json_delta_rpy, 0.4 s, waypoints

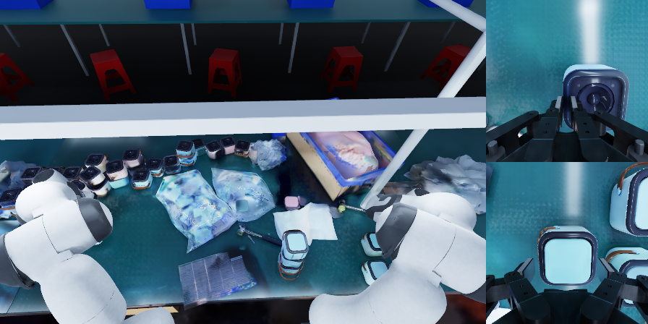R 353 -626 104, 0 0 -100, -100 0 0, 76. L 484 654 120, 2 -2 -100, -100 8 -2, 9. Camera -61 11 1114, 65 -4 -76, -5 -100 1

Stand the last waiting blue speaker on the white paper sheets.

{"right": {"position": {"x": -2.7, "y": 4.4, "z": 0.9}, "rotation": {"roll": -0.1, "pitch": -0.1, "yaw": 0.0}}, "left": {"position": {"x": -4.4, "y": 1.1, "z": 11.2}, "rotation": {"roll": 0.6, "pitch": 1.4, "yaw": 0.0}, "grip": 0.00}}
